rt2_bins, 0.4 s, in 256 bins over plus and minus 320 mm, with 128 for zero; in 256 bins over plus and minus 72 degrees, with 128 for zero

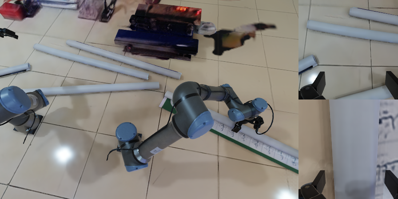R 250 -1037 18, -1 1 -100, -94 33 1, 87. L 374 421 426, 47 -2 -88, 2 -100 3, 88. Camera -294 -547 1149, 49 9 -87, 19 -98 0

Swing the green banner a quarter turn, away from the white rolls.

0 128 128 128 128 128 128 116 128 128 128 128 128 128 0
